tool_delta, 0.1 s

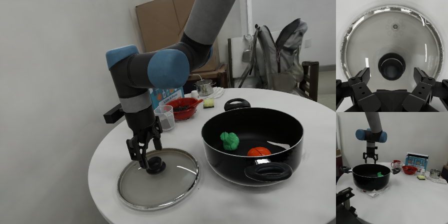R -118 330 473, 0 100 0, 40 0 92, 77. Camera 405, -9 40 91, 98 21 0

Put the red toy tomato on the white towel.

R500500483500500500501
